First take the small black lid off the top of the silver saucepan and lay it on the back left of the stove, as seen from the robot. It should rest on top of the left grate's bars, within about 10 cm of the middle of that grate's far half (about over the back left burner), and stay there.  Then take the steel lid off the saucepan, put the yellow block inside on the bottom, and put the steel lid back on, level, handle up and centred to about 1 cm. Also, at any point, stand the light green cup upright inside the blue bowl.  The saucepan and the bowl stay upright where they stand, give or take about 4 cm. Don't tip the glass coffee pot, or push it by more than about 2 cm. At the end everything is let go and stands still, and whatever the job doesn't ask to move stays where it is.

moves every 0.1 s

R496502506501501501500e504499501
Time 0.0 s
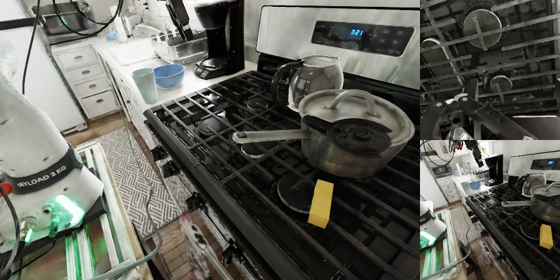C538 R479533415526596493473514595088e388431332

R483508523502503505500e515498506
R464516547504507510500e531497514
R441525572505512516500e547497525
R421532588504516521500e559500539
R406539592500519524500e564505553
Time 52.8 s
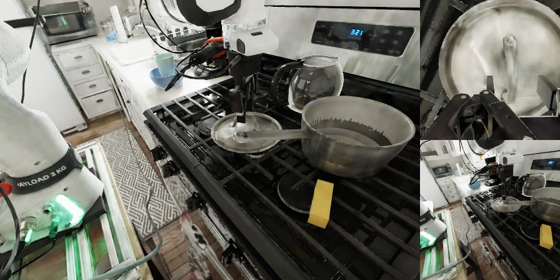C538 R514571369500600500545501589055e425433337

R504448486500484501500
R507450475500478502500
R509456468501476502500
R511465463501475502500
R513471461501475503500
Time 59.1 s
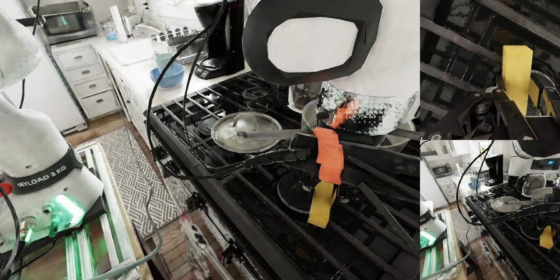C538 R539581307500600499414500550030e447443326

R500502500500500500466
R500502499500500500472
R500502499500500500473
R500502500500500500472
R500502500
R500502500
R500502500
R500502500
R500489500
R500476500
R500455500
R500435501
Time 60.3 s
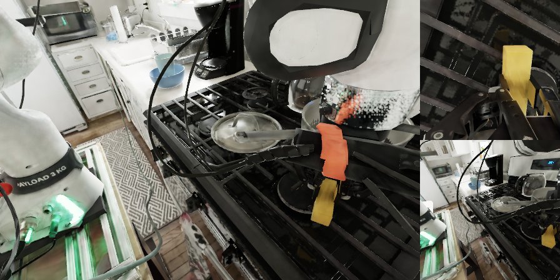C538 R540577307501600499414501550027e446442326

R502421507500503501490
R503416512499506501490
R507423519499513501490
R510433526498518502490
R505455520498514503490
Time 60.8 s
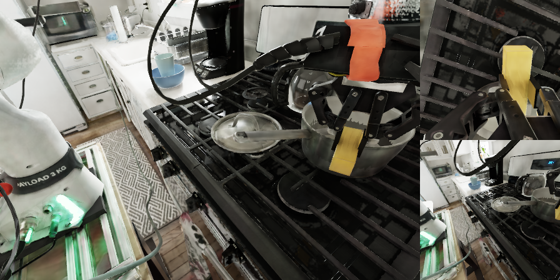C538 R545553313502600501419501559027e436437327

R501473511497509503490
R496486502497505503490
R493491497497504503490
R493491496497503503490
R493491496497503503490
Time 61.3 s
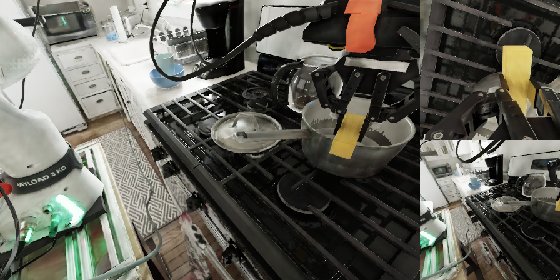C538 R546550315501600501423500563027e435436328

R495491497498502502490
R497491499
R498493500
R498496500
hold
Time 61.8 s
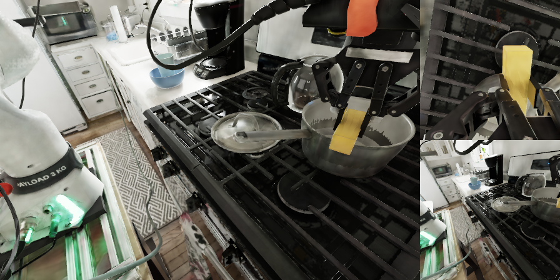C538 R545547315500600499424500564027e434436328

hold
R499502500
R499502500
R499502500
R499502500
R499502500
R499502500
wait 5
R509499511500505500490
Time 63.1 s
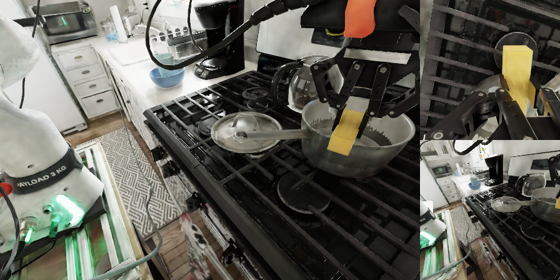C538 R544548315499600499424500565027e434436328

R517498522500511500490
R526499532500517500490
R533500538500519500490
R536506540500521501490
R537511539500522501490
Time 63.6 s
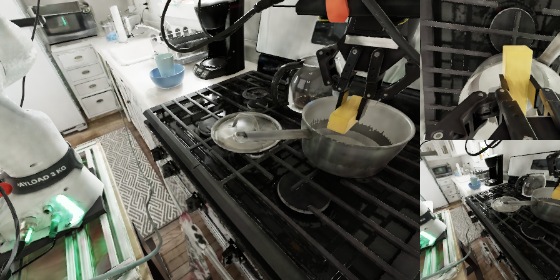C538 R551547326501600499438502579027e438438331

R536517538500522502490
R535522536501522502490
R533528533501522502490
R531534530501522501490
R527540524502523501490
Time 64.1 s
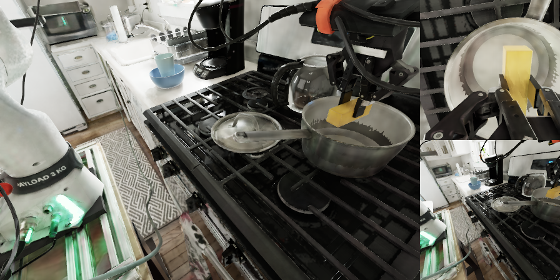C538 R559555338499600497461502592027e448443335

R524545520502523500490
R520546513502519500490
R516542509502515499490
R514536506502511499490
R512523505502508499490
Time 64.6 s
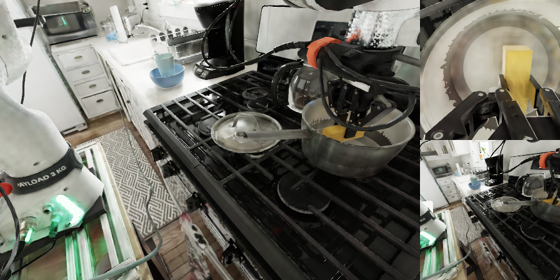C538 R562571341498600497479502598027e456450338

R511518505502505499490
R511516505502504499490
R510516505502503499490
R510516505502502499490
R509515506502502499490
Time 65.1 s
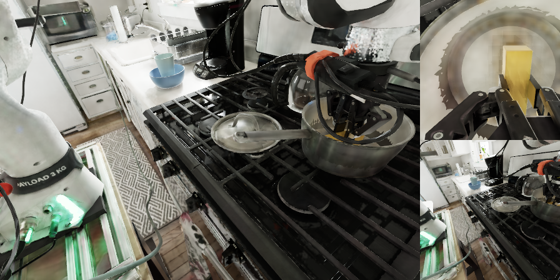C538 R563575341498600497481503598027e458452338

R509514506502502499490
R509514506503502499490
R508514506503502499490
R508512506503502500490
R508509505502502500522
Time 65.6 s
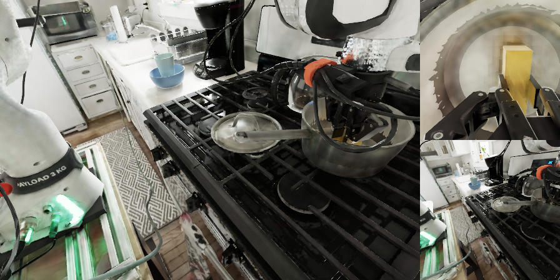C538 R563579341498600497481503598027e459453339

R508507505502502499522
R509505506502502499522
R509504506502502499516
R508505506502502499507
R507505505
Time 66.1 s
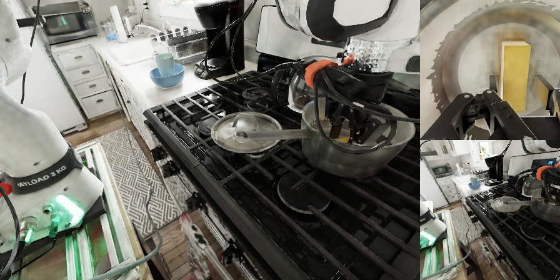C538 R564579341499600498482502598049e460454339

R505504504
R503503503
R502501501
hold
hold
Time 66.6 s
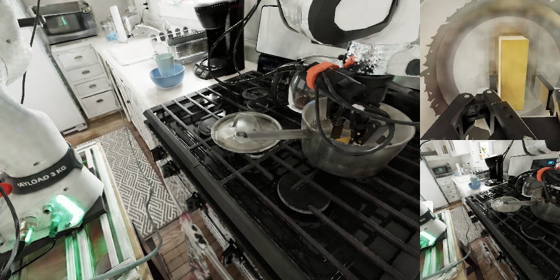C538 R565581342499600499483501598049e461455339

R499498499
R498499499
R498499499
R498499499
R498499499
R498499500
R498499500
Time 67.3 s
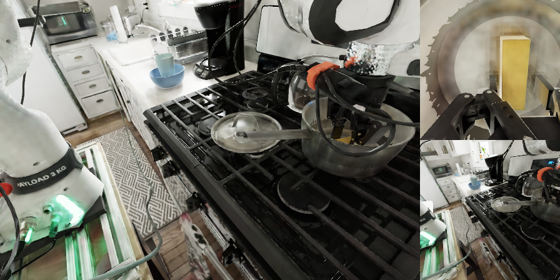C538 R565581342499600499483501599049e461455339

R498499500
R498499500
R498499500
R498499500
R498499500
R498499500
R498499500
R498485500
R498472499
R497458500500501501500
R495449499500503502500
R487443502500508502500
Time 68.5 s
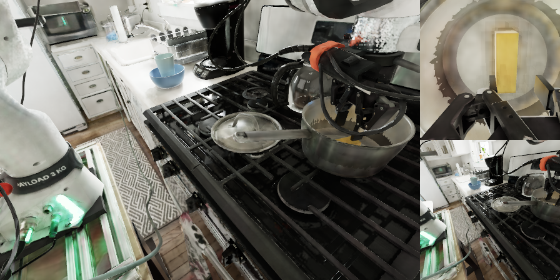C538 R565569343500600500484500599049e457451338

R481441505499512502500
R472450509498513502500
R464461513498513502500
R458473515497513502500
R455481515497512502500
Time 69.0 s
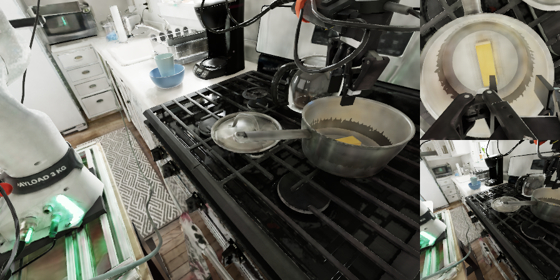C538 R557552349500600502500498600049e445442337

R453486514497512501500
R452489513497512501500
R452492513497512501500
R454494514498512500500
R455499515498512500500
